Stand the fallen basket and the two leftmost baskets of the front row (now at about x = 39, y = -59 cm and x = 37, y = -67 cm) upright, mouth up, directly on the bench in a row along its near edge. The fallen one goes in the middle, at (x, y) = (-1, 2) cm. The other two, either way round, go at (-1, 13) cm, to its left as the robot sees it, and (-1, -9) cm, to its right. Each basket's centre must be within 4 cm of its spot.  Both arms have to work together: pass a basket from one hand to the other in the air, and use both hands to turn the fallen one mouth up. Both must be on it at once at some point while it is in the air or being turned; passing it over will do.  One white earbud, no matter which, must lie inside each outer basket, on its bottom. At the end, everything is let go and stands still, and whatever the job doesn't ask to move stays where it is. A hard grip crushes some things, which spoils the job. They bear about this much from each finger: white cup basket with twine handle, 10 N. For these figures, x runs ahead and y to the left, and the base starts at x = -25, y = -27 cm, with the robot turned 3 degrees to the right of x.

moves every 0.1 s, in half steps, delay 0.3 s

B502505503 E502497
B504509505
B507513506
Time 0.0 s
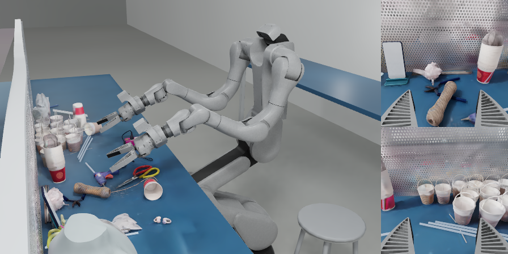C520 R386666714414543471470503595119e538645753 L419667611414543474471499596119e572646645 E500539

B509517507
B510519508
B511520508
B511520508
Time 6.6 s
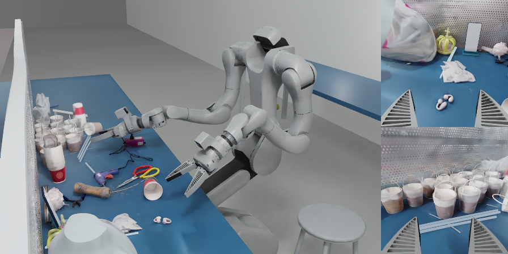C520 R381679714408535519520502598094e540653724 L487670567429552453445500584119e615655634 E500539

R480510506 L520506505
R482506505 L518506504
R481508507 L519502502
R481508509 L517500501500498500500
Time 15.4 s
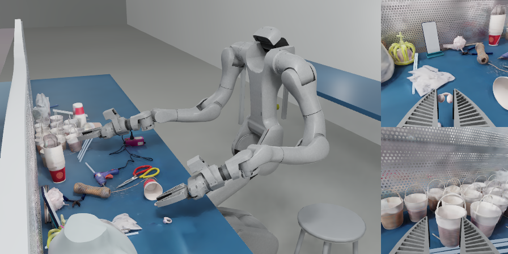C520 R366676710403525506505498600056e529651728 L471681568410543496500509600028e626645605 E500539

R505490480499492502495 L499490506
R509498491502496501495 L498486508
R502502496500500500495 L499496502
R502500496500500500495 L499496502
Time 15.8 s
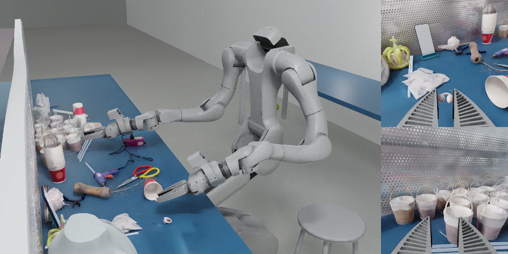C520 R368675709403524501500497600048e533652732 L472681570410544497502511599028e627644603 E500539

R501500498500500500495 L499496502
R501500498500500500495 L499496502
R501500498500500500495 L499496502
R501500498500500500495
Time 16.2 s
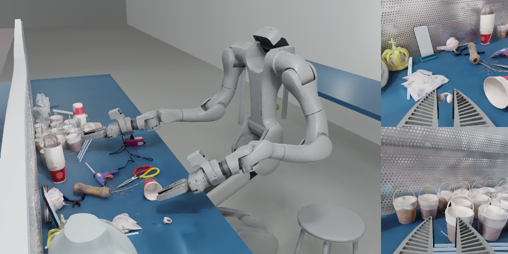C520 R369675708403523500499497600039e534653733 L472680570410544497503512599028e627644603 E500539

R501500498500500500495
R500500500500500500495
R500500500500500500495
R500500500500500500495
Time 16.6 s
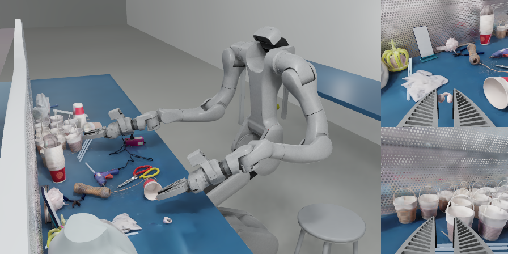C520 R369675708403523500499497600030e534653733 L472680571410543498503512599028e627644603 E500539

R500500500500500500495
R500500500500500500495
R500500500500500500495
R500500500500500500495
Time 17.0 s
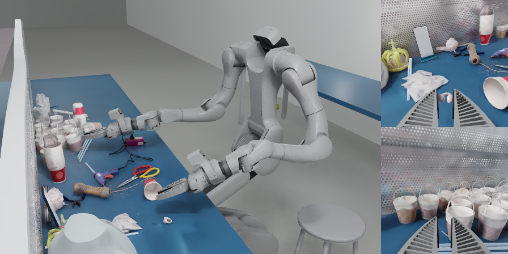C520 R369675708403523500499497600022e534653733 L472680571410543498503512599028e627644603 E500539

R500500500500500500495
R500500500500500500495
R500500500500500500495
R500500500500500500495
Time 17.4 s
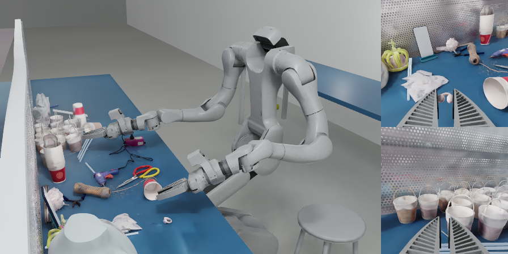C520 R369675708403523500499497600014e534653733 L472680571410543498503512599028e627644603 E500539

R500500500500500500495
hold
hold
hold
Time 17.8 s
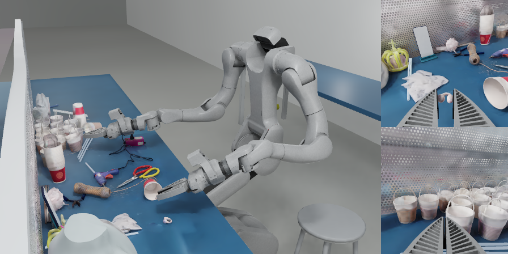C520 R369675708403523500499497600000e534653733 L472680571410543498503512599028e627644603 E500539

R503508504499502497514
R505514509497504496514
R505524513496506494532
R506530520497510492523
R508534521497510492532
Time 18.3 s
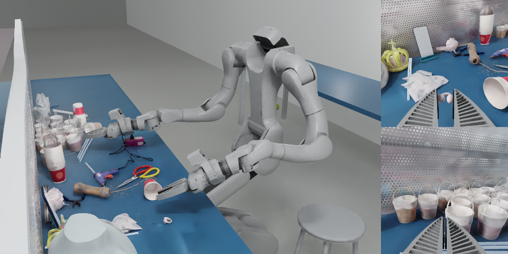C520 R369676708403524501500497600012e534653733 L472680571410543498503512599028e627644603 E500539

R506528516497508492523
R501518512498506495511
R500514509499506497523
R501514512499506497522
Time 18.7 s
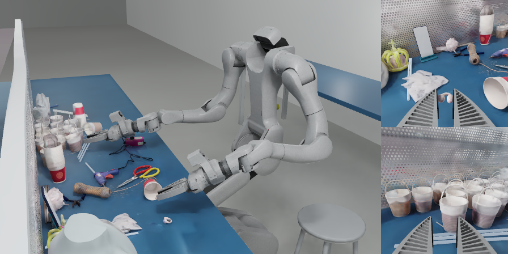C520 R371681712404528506506499600049e534653731 L472680571410543498503512599028e627644603 E500539

R499510511499504497511
R499506511499504497500
R499510511497504496515
R500512509497504496515
